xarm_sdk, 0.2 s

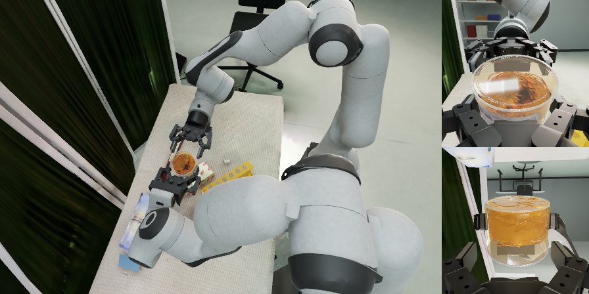R 535 -5 268, 2 100 -7, -100 2 1, 85. L 531 27 240, -2 -98 -20, -100 2 1, 78. Camera 319 378 1002, 12 -51 -85, -97 -24 0
right.set_servo_cartesian([535.4, -4.9, 267.5, 175.4, 86.1, -95.5])
right.set_gripper_position(848)
left.set_servo_cartesian([530.8, 27.4, 239.7, 177.5, -78.7, -88.5])
left.set_gripper_position(779)

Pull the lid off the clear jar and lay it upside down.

right.set_servo_cartesian([532.0, -6.7, 271.4, 172.9, 86.2, -98.0])
right.set_gripper_position(850)
left.set_servo_cartesian([530.8, 27.3, 239.7, 176.9, -78.7, -87.9])
left.set_gripper_position(379)
